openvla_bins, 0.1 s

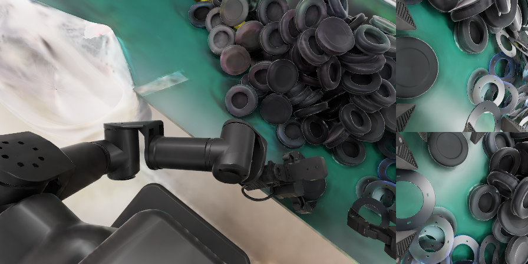R 439 207 690, 2 -16 99, 100 4 -2, 94. L 321 143 769, 69 14 71, 11 95 -29, 108. Camera 793, 0 -29 -96

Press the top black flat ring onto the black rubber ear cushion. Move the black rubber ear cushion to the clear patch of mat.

128 128 128 128 128 128 126 127 128 125 128 128 128 255
